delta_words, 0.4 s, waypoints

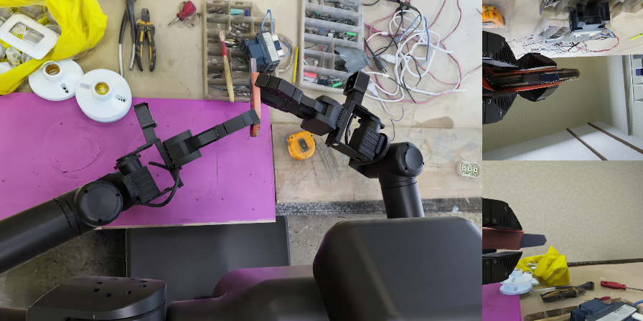R 199 657 251, -92 0 39, 0 100 0, 32. L 177 658 182, 89 -5 46, 1 -99 -14, 36. Camera 853, 24 96 14, 97 -24 0

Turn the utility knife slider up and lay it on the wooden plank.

R right 1 down 1 near 2 tipaway 0 open 26 L right 1 up 2 near 1 tipaway 0 close 36
